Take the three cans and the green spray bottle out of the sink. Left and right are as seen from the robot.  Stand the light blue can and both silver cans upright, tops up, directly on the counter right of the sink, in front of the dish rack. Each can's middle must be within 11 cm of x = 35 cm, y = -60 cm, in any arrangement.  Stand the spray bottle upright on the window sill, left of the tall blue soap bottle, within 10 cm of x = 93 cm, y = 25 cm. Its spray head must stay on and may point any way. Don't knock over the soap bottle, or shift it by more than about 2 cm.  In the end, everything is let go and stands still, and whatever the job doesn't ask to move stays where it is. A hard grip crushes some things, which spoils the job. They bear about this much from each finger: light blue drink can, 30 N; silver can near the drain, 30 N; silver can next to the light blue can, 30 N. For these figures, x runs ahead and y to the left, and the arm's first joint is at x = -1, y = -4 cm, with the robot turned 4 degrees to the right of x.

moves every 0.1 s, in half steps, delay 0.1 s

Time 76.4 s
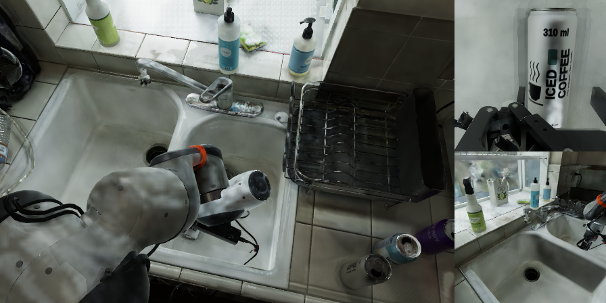C562 R480740326456589513415455528072e454593261

R485544510
R486542508
R491534509
R493528508
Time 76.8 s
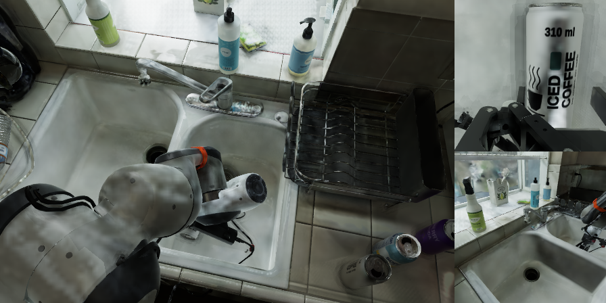C562 R477746327455588513416453528072e456596265

R496524507
R497522505
R495520504
R495520504
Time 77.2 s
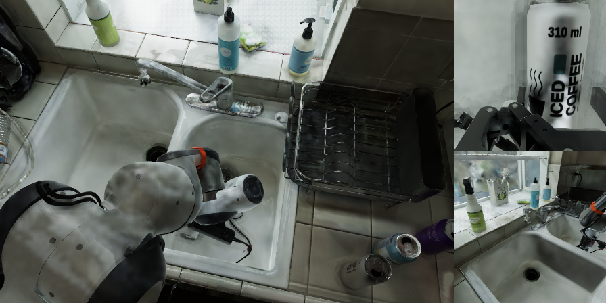C562 R476749328455588513416453528072e457597267

R495520504
R498514504
R501510503
R504506502
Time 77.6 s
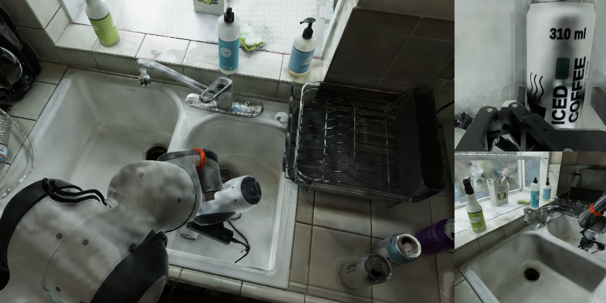C562 R475751328454588513416453528072e457598268

R505504503
R504502502
R504502502
hold
